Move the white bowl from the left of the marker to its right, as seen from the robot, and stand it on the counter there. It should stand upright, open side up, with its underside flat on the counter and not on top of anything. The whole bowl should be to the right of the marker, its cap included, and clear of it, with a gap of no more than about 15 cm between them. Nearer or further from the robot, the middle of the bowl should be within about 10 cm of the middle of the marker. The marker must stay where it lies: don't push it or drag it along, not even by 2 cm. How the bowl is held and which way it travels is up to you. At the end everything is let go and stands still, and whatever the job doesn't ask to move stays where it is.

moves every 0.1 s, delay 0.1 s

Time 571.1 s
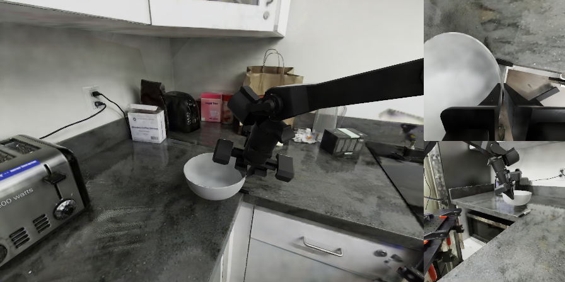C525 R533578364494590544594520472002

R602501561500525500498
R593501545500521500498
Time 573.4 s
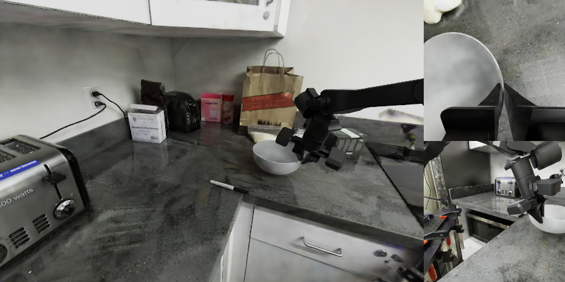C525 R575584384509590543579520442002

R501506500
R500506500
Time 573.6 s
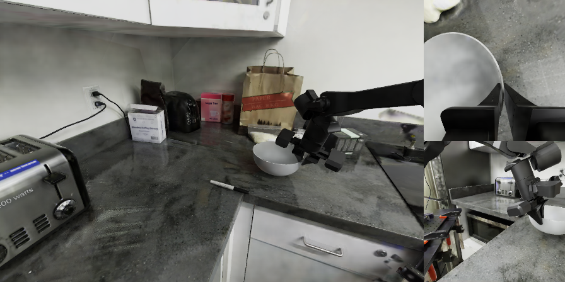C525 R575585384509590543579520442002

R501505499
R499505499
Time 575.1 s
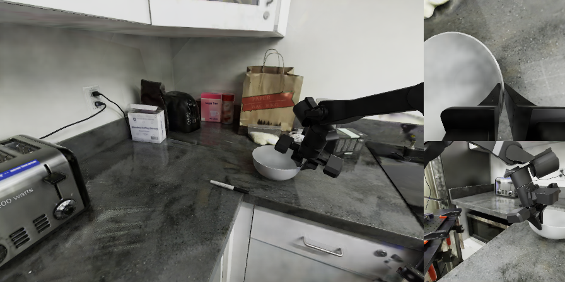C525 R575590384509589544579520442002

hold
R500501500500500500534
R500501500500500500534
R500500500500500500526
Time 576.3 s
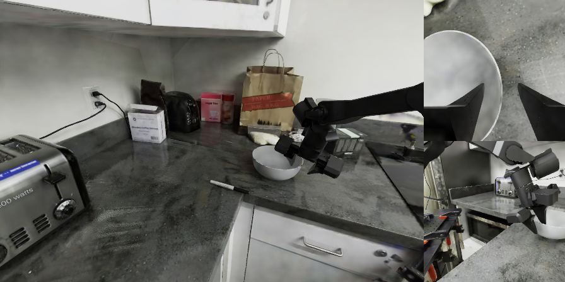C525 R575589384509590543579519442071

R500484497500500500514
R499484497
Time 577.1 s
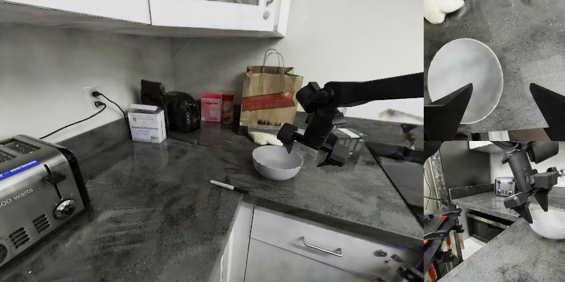C525 R574578381509590543579519442085

R500488498
R500495499
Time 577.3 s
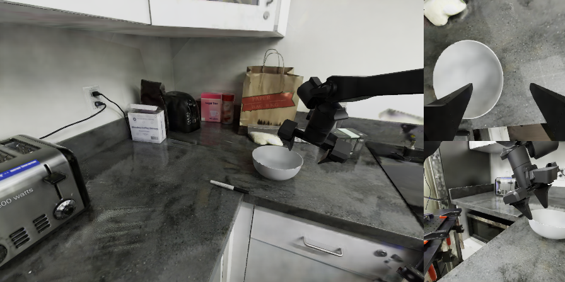C525 R574575381509590543579519442085

hold
hold
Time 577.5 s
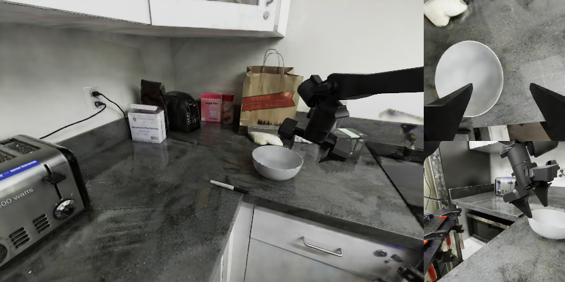C525 R574575381509590543579519442085

hold
hold
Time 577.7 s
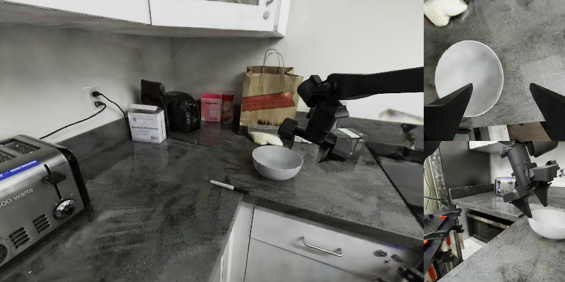C525 R574575381509590543579519442085

hold
hold
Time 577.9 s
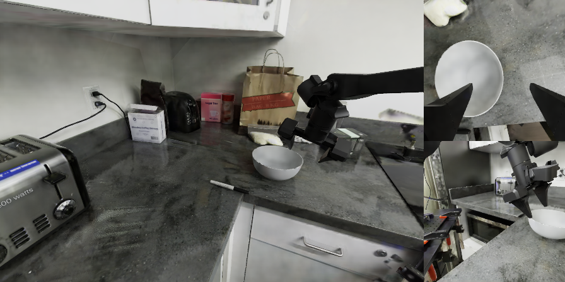C525 R574575381509590543579519442085

hold
hold
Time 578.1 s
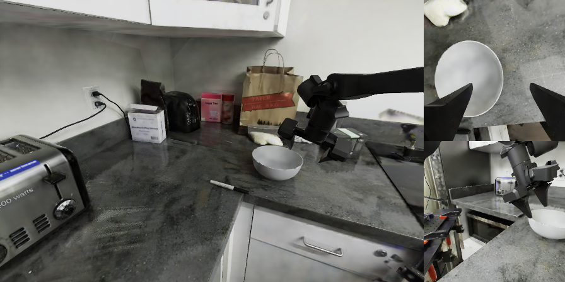C525 R574575381509590543579519442085

hold
hold
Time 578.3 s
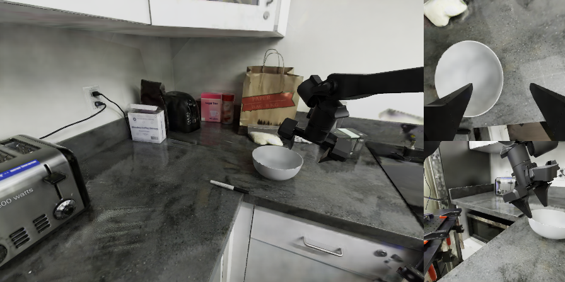C525 R574575381509590543579519442085

hold
hold
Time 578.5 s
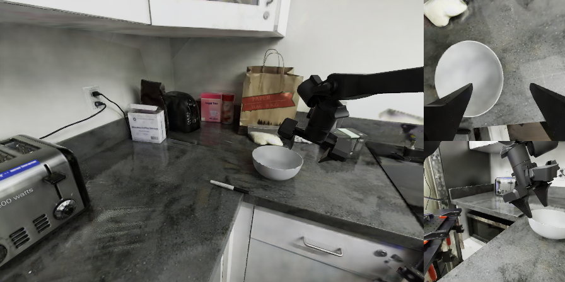C525 R574575381509590543579519442085

done
